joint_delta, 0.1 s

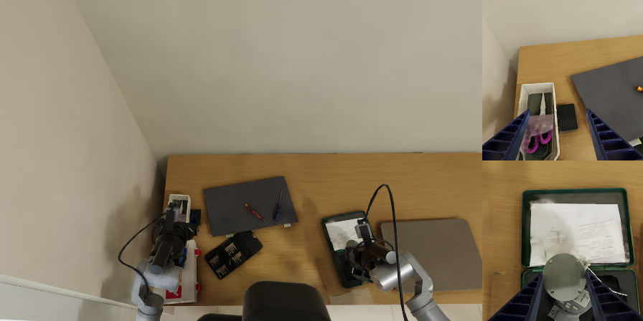R joints 0 -69 7 -123 -54 62 -70, 358 -334 72, 48 13 -87, 26 -97 0, 51. L joints 5 22 8 -141 20 71 81, 414 274 165, 84 -5 -54, -6 -100 0, 70. Camera 62 47 1297, 45 3 -89, 6 -100 0

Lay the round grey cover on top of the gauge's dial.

R584481458495487452472460 L500500500500500500500501
